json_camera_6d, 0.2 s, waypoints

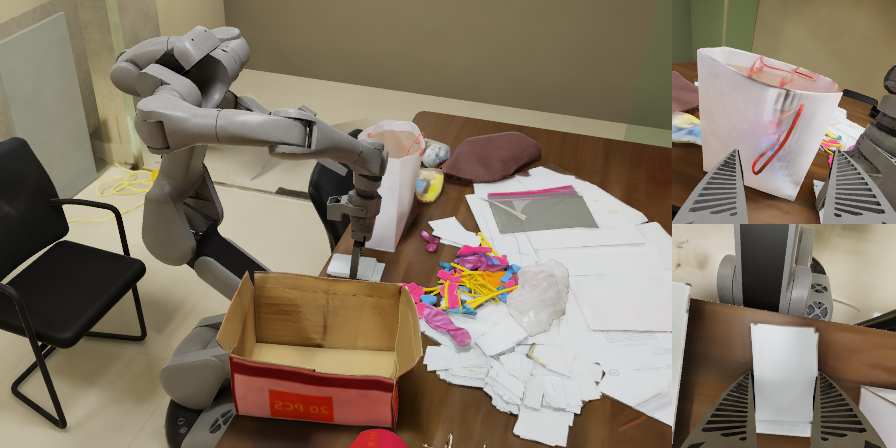R 55 113 2044, -8 81 57, 18 -56 81, 81. L 34 -164 2099, 88 47 -5, -20 28 -94, 119. Camera 1265, 0 -83 -56
{"right": {"position": [0.055, 0.113, 2.044], "rotation": [-0.981, -0.169, 0.096, 0.175, -0.556, 0.813], "gripper": 0.081}, "left": {"position": [0.034, -0.164, 2.099], "rotation": [0.433, -0.836, -0.336, -0.199, 0.275, -0.940], "gripper": 0.119}}

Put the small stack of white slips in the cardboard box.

{"right": {"position": [0.055, 0.113, 2.044], "rotation": [-0.981, -0.169, 0.095, 0.175, -0.555, 0.813], "gripper": 0.056}, "left": {"position": [0.034, -0.164, 2.099], "rotation": [0.433, -0.836, -0.336, -0.199, 0.275, -0.940], "gripper": 0.119}}
